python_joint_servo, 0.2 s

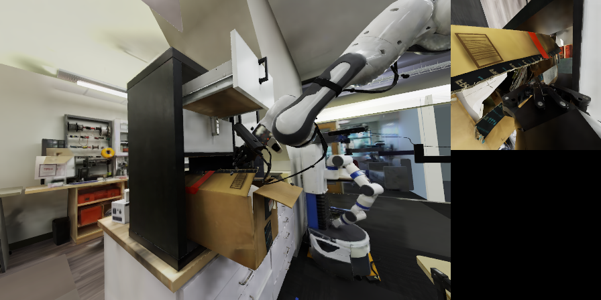R joints 2 6 0 -129 7 182 98, 701 14 315, 73 2 -69, 67 -23 70, 0. Camera 380 524 370, 57 -82 5, -82 -57 -5
arm.servo_j([0.034, 0.097, 0.003, -2.248, 0.127, 3.170, 1.703])
arm.gripper.move(0.000)

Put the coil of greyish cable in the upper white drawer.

arm.servo_j([0.320, 0.209, -0.316, -2.149, -0.137, 3.165, 1.948])
